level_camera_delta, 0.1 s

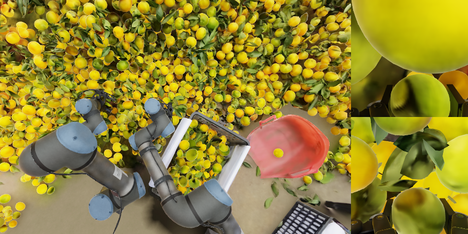R -118 1236 150, 1 100 0, 3 0 -100, 51. L -461 1271 206, 1 99 17, 88 7 -47, 57. Camera 1344, -1 99 10, 100 1 0

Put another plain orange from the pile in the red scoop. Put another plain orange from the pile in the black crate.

R501498500500500500460 L500498500500500500460
